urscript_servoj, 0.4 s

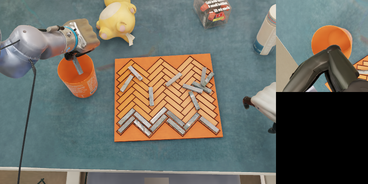R joints 30 -65 -6 -106 -79 55 -33, 302 -259 86, -22 27 -94, 77 64 0, 73, tips -38 85 123, -51 144 130, -52 80 88, -62 79 67, -76 79 55. L joints -84 -52 1 -104 -21 24 102, 436 241 168, -23 38 -89, 66 -61 -43, 11, tips 15 98 105, 39 116 131, 41 76 89, 54 80 72, 68 78 57. Camera -3 -3 862, 44 8 -90, 5 -100 -6
servoj([0.5162, -1.1262, -0.1000, -1.8533, -1.3760, 0.9569, -0.5685]) # right
rq_move(75) # right
set_thumb([-0.038, 0.085, 0.123]) # right
set_index([-0.051, 0.144, 0.130]) # right
set_middle([-0.052, 0.080, 0.088]) # right
set_ring([-0.062, 0.079, 0.067]) # right
set_little([-0.076, 0.079, 0.055]) # right
servoj([-1.4582, -0.9133, 0.0098, -1.8143, -0.3608, 0.4236, 1.7869]) # left
rq_move(227) # left
set_thumb([0.015, 0.098, 0.105]) # left
set_index([0.039, 0.116, 0.131]) # left
set_middle([0.041, 0.076, 0.089]) # left
set_ring([0.054, 0.080, 0.072]) # left
set_little([0.068, 0.078, 0.057]) # left

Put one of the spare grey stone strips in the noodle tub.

rq_move(67) # right
set_thumb([-0.038, 0.085, 0.122]) # right
set_index([-0.051, 0.143, 0.130]) # right
servoj([-1.1872, -1.0269, -0.0974, -1.7685, -0.0392, 0.4904, 1.7822]) # left
rq_move(255) # left
